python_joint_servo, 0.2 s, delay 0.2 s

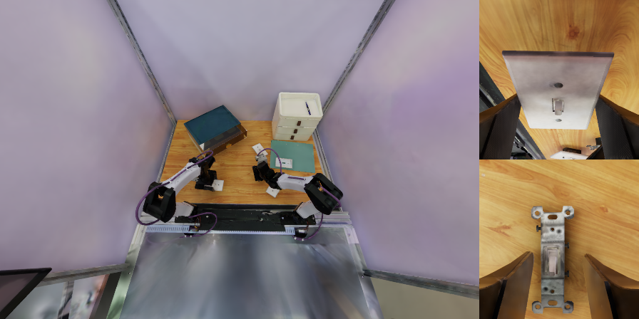R joints 44 87 34 7 17 17, 277 -93 31, 69 26 -68, 35 -94 0, 50. L joints -22 76 47 -61 0 -107, 181 194 63, -1 0 -100, 100 -10 -1, 70. Camera -158 25 954, 50 1 -86, 2 -100 0
right.servo_j([0.774, 1.515, 0.602, 0.122, 0.298, 0.293])
right.gripper.move(0.050)
left.servo_j([-0.391, 1.332, 0.818, -1.061, 0.003, -1.864])
left.gripper.move(0.070)

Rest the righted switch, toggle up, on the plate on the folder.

right.servo_j([0.788, 1.536, 0.607, 0.123, 0.311, 0.308])
right.gripper.move(0.010)
left.gripper.move(0.056)
